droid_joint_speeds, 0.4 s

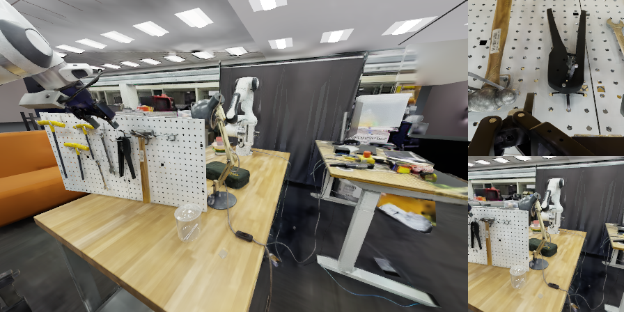R joints 21 -7 8 -141 -32 165 39, 513 288 368, 53 12 -84, -28 96 -4, 87. Camera 244 -422 451, 83 46 -30, 49 -87 2

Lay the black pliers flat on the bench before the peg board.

[-0.09, 0.22, 0.03, 0.10, -0.29, 0.11, 0.23, 0.24]
